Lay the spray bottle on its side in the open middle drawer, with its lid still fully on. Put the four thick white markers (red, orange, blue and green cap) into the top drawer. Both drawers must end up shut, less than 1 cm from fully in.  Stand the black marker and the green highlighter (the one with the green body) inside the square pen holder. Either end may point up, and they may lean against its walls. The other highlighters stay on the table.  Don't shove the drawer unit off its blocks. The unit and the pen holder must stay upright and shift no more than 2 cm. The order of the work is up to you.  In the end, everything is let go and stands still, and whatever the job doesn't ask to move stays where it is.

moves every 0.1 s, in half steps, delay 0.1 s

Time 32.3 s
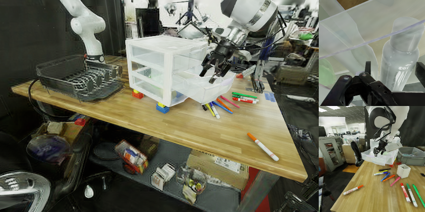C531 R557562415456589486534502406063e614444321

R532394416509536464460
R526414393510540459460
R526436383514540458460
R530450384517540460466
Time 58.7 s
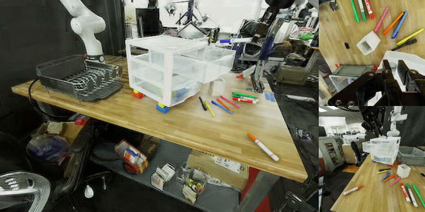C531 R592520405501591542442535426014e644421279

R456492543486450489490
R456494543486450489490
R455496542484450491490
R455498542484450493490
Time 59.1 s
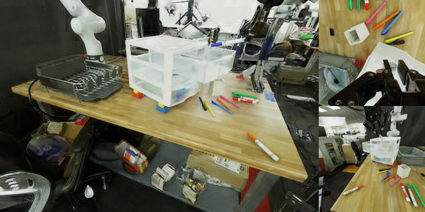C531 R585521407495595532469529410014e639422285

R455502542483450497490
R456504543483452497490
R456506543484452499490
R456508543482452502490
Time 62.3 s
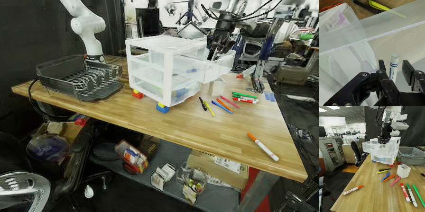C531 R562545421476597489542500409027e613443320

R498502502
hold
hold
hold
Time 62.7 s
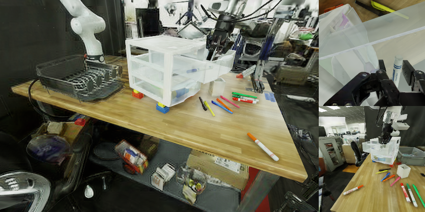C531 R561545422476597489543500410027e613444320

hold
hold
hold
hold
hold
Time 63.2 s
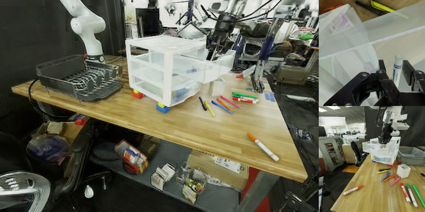C531 R561545422476597489542500409027e613444320

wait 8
R505454497
R511410496
R537380493500504500505
R563364489500508500505
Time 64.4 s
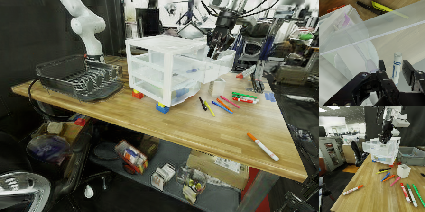C531 R562538423477597491541501409028e615441318

R589394495498514500505
R600430501496516501500
R601466504496518501500
R598500511494518499500
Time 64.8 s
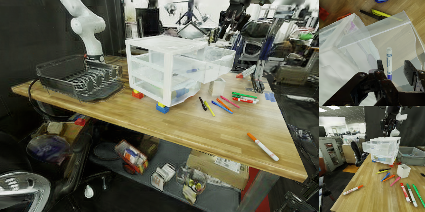C531 R575522425476597495534504406033e621436314

R593518518494520499500
R588526523496520499500
R583540526496522501500
R578550531498524500500
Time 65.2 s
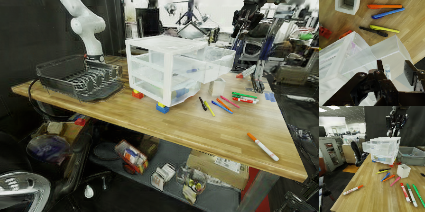C531 R589524428476597496524502403033e624435314

R573562537498526502500
R562576535498526502500
R551586531499526504500
R546594528501528504500
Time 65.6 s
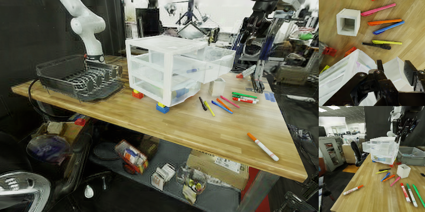C531 R600532432477597498511501401033e626436316

R529570521501520504500
R525572515499520504500
R524576516499522504500
R527588515501524504500
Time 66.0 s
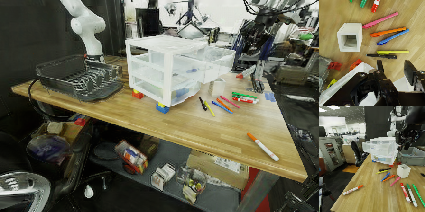C531 R605541434477597500503501400033e625438319

R523572514501520504500
R524578509499520504500
R522582510499522504500
R525594511499524504500
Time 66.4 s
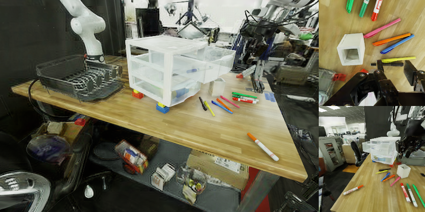C531 R609552435477597503491501400033e625441322

R518576509501518504500
R520580508501518504500
R520584510501520504500
R522594510501522504500
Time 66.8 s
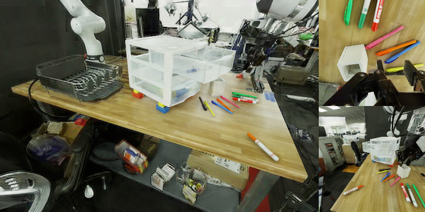C531 R612562435478597505484501401033e624444325

R518576509499518504500
R520582508499518504500
R520586510501518504500
R523590512501518504500
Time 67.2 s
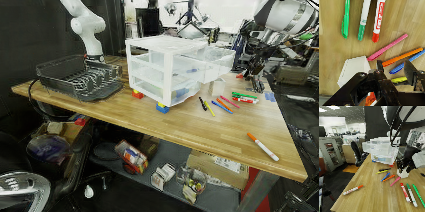C531 R615573435478597506475500403033e623447329

R520576510501514504500
R520570508501512504500
R516560511501510504500
R515554513501506504500
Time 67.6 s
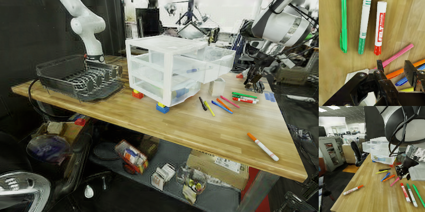C531 R619584435479598507468500405033e623452333

R513550514501506504500
R511544516503504504500
R507540517503504505500
R506536519503502505500
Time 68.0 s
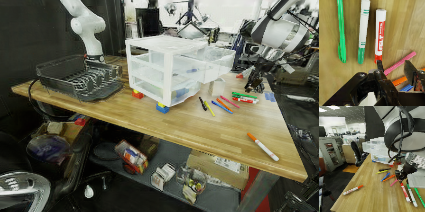C531 R621588434480598507466500406033e623454334

R506534519
R508534519
R508534519
R506530519
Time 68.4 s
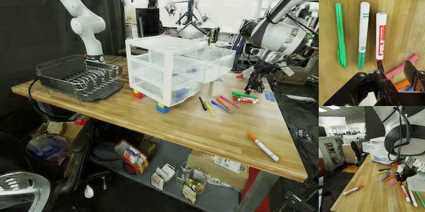C531 R621591434479598507465499406033e624455336

R504524518
R502520518
R500516518503498505500
R500516518503498505500
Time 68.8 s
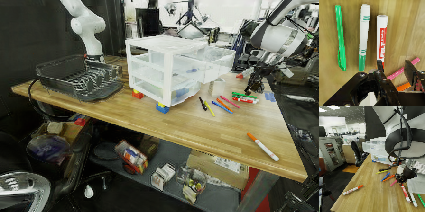C531 R622592434479598507464499407033e624457337

R501516516
R503516514
R504512509
R501506506
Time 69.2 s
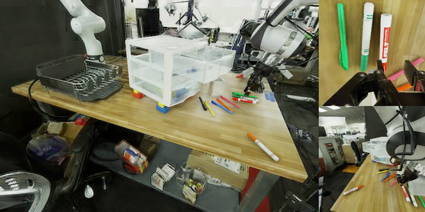C531 R622594436477597508465500406033e625458338

R496500503
R496496501
R496496499
R499496496
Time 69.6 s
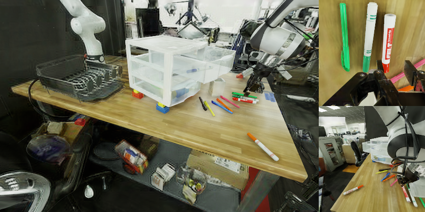C531 R622594437477597508465500406033e625459338

R501498496
R501498494
R501498494
R501498494
R501498494
R501498494
R499524496
R497550496
R496564499
R496570503
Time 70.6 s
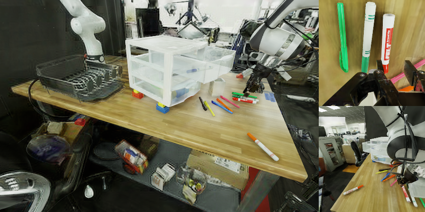C531 R621598436477597507465499406033e625460339

R498558511
R499542516
R500526520
R499524515
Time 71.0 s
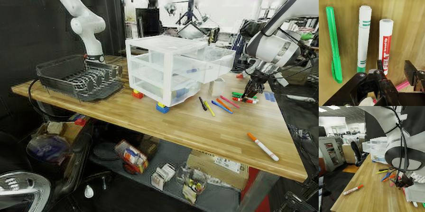C531 R621603435477597507465499406033e624463341

R498524513
R498522511
R498518513
R499514516
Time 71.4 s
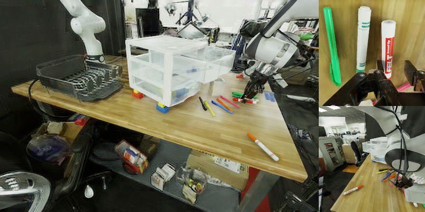C531 R621605435477597507465498406033e624465342

R502510518504500499466
R501508514504500499466
R502506510502500500469
R499504504500500500479
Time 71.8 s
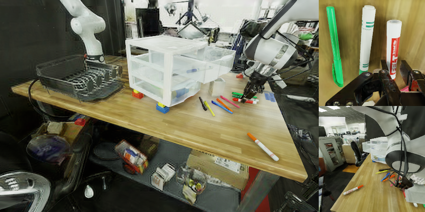C531 R621605437477597508465500406019e624466342

R500504500500500500483
R500504498500500500483
R499504496500500500483
R499504496
R499504496
R499504496
R499504496
R501482496
R501462496
R507432495
R513400491
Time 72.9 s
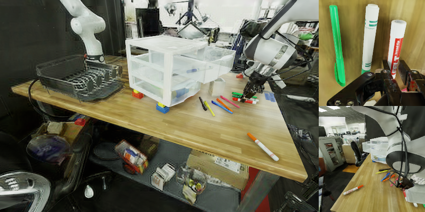C531 R621605438477597509465501406016e625465342

R512404489
R512422479
R508446470492500500490
R506466466491500498490
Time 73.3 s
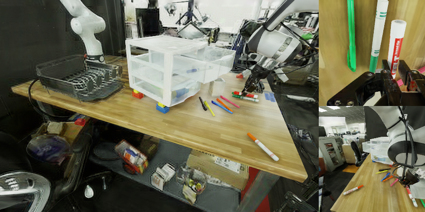C531 R622596441476596512465503406016e626462340

R506474468491500498490
R506474470491500498490
R504472477493500497490
R501476484
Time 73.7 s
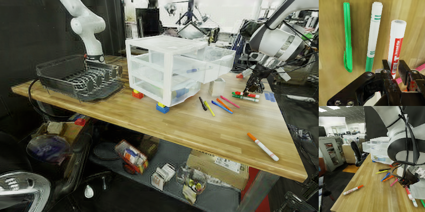C531 R623595438477597509466501406016e626459339

R498484490
R497494495
hold
R500508502
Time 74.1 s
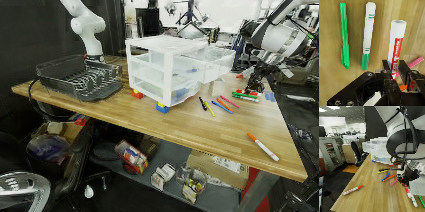C531 R622592436478597508465500406016e625457337

R503508505
R502506508
R502506508
R502506508
R502506508
R502506508
R502506508
R502504510
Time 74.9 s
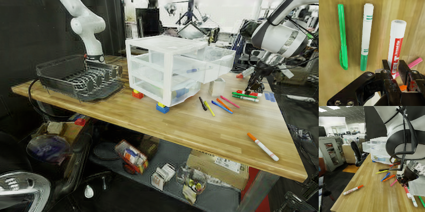C531 R622593435478597508465500406016e625457337

R500502510
R500502510
R501500506
R501500504
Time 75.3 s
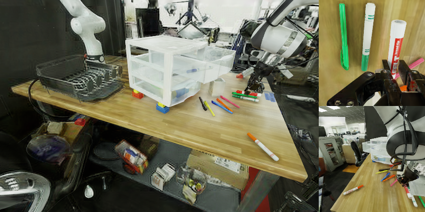C531 R622593436478597508466500406016e625457337

hold
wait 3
R484458501
R466414505
R450374504501496504490
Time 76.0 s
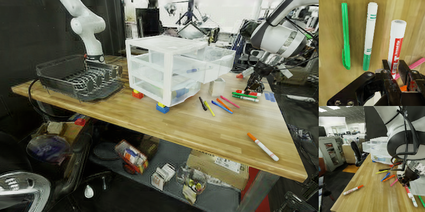C531 R622591438479597509466501406016e625456336

R436344498501492506490
R431332489499488506490
R434334485499488506490
R437340480497488505490
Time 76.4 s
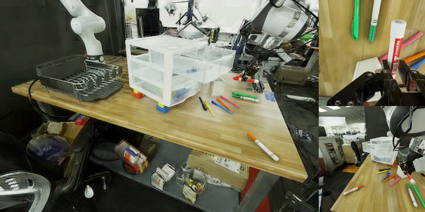C531 R614573442477597511470504405016e625450331

R439348480497486505490
R436354478497486505490
R432356477497484505490
R424362468496484503490
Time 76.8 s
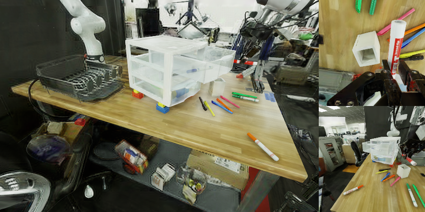C531 R604548442474596511477505403016e626441323

R415366462496482503490
R402380448496480501490
R391392436494480501490
R394422427494482499490
